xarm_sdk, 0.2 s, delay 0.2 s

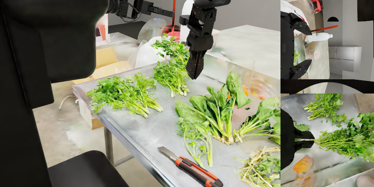R 454 -16 107, 3 12 -99, 97 -25 0, 6. L 569 283 291, 96 -13 -27, -14 -99 0, 108. Camera -194 -614 496, 48 73 -48, 84 -55 0
right.set_servo_cartesian([454.2, -15.7, 107.4, 179.8, -6.9, 75.3])
right.set_gripper_position(48)
left.set_servo_cartesian([569.4, 283.4, 291.0, -179.5, -74.6, -8.2])
left.set_gripper_position(850)

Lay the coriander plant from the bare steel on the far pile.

right.set_servo_cartesian([484.2, -10.0, 86.6, 179.9, -6.2, 79.5])
right.set_gripper_position(14)
left.set_servo_cartesian([569.4, 283.4, 290.9, -179.3, -74.6, -8.5])
